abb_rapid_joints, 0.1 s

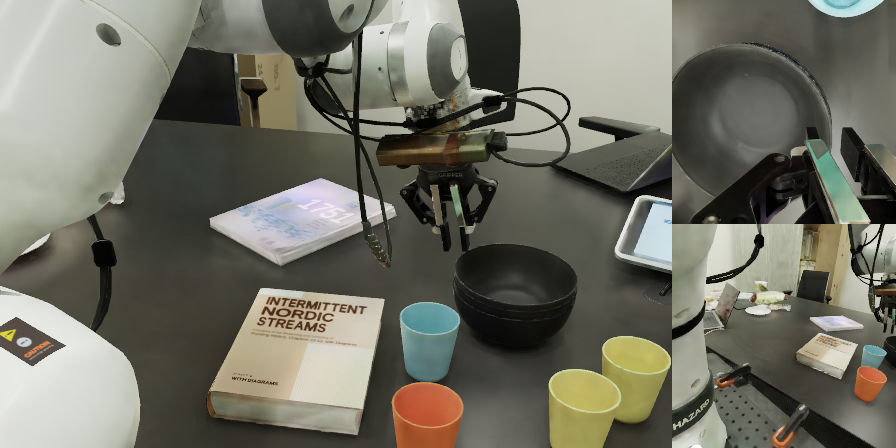R joints -3 48 -1 -76 -13 125 0, 742 -93 136, 1 -19 -98, -6 98 -19, 23. Camera -198 -314 621, 83 35 -43, 39 -92 0
MoveAbsJ [-3.2,47.7,-1.5,-75.8,-12.7,124.9,-0.4], vmax, fine, tool0;
g_MoveTo 22.6;

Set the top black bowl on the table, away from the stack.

MoveAbsJ [-3.1,49.8,-1.6,-73.2,-12.9,124.6,-0.4], vmax, fine, tool0;
g_MoveTo 23.1;
